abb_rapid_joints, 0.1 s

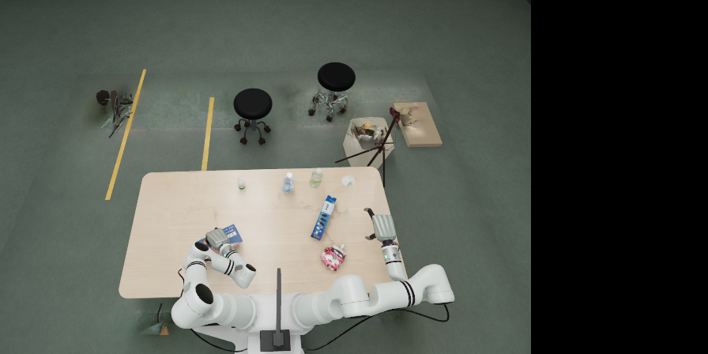R joints 5 -63 4 -91 -86 85 -1, 333 -426 277, 37 52 -77, 90 1 44, 103, tips -28 72 135, -31 167 131, -37 89 85, -45 91 64, -61 91 54. L joints -57 -116 -15 -93 -5 119 62, 310 238 105, -4 8 -100, 89 45 0, 89, tips -6 83 131, 5 162 135, 16 87 86, 30 90 69, 48 90 62. Camera -90 31 1440, 50 -2 -87, -2 -100 0
T_ROB_R: MoveAbsJ [4.7,-63.0,4.1,-91.4,-85.6,85.1,-1.4], vmax, fine, tool0;
T_ROB_R: g_MoveTo 103.0;
T_ROB_R: Set_thumb [-28.3,72.3,135.0];
T_ROB_R: Set_index [-31.0,166.6,130.7];
T_ROB_R: Set_middle [-36.8,89.4,84.8];
T_ROB_R: Set_ring [-45.4,91.5,64.0];
T_ROB_R: Set_little [-61.3,91.0,54.2];
T_ROB_L: MoveAbsJ [-57.4,-116.5,-15.3,-93.4,-4.8,119.1,61.6], vmax, fine, tool0;
T_ROB_L: g_MoveTo 89.5;
T_ROB_L: Set_thumb [-5.8,83.0,130.9];
T_ROB_L: Set_index [5.1,162.4,135.4];
T_ROB_L: Set_middle [16.0,87.3,86.0];
T_ROB_L: Set_ring [30.0,89.8,68.8];
T_ROB_L: Set_little [47.5,89.5,62.1];

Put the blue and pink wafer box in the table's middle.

T_ROB_L: MoveAbsJ [-57.5,-116.3,-15.3,-93.5,-4.8,119.4,61.6], vmax, fine, tool0;
T_ROB_L: g_MoveTo 74.0;
T_ROB_L: Set_index [5.1,162.2,135.5];
